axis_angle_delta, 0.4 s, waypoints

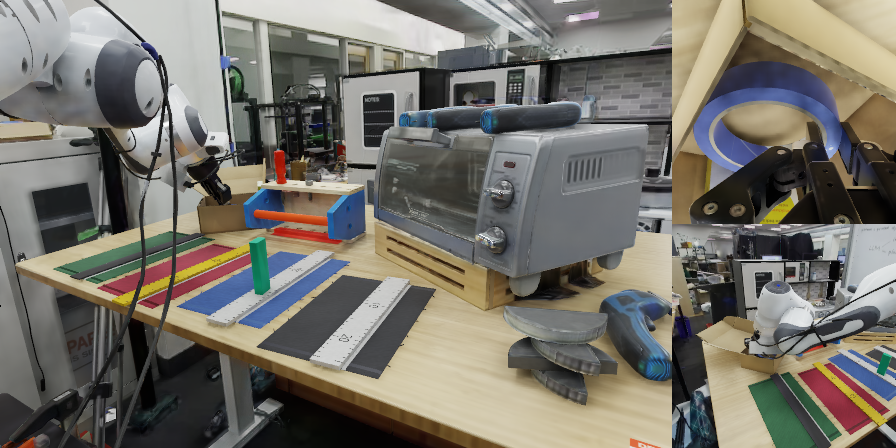R 773 453 47, 47 5 -88, 25 95 18, 15. Camera -16 -410 305, 81 52 -28, 53 -85 -5

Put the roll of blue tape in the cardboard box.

position: 0.3 0.3 0.0; rotation: 0.58 -0.63 -0.51 1.9; gripper: 0.0
